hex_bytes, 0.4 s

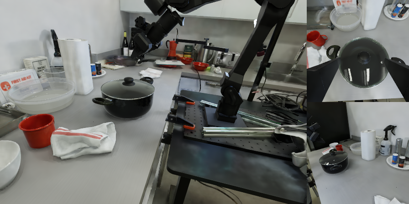R -53 112 622, -63 75 20, 32 1 95, 86. Camera 380, 4 46 89, 100 -8 0

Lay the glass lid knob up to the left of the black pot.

73C885A5B7B4722860000
